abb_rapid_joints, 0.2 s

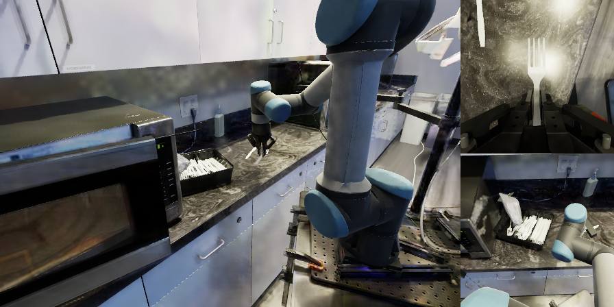R joints -233 -84 123 -137 -99 45, 369 -325 96, -3 -20 -98, -99 15 0, 9. Camera 223 598 508, 27 -87 -41, -96 -30 -1
MoveAbsJ [-232.7,-83.8,123.1,-137.4,-98.6,45.2], vmax, fine, tool0;
g_MoveTo 8.6;

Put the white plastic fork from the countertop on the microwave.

MoveAbsJ [-230.8,-86.7,120.3,-131.7,-98.8,47.1], vmax, fine, tool0;
g_MoveTo 0.0;
